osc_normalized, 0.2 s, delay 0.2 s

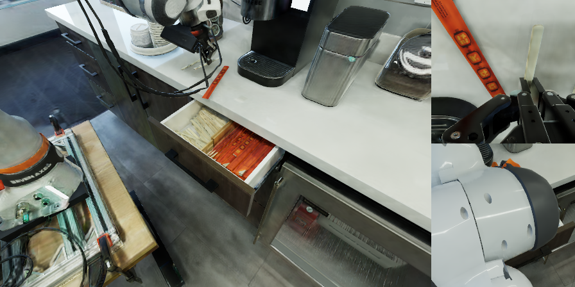R 611 92 50, 31 6 -95, -17 99 1, 9. Camera 190 -531 451, 38 53 -76, 80 -60 -2

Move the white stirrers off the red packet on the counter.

[0.018, -0.001, -0.032, 0.000, 0.000, 0.000, 0.99]
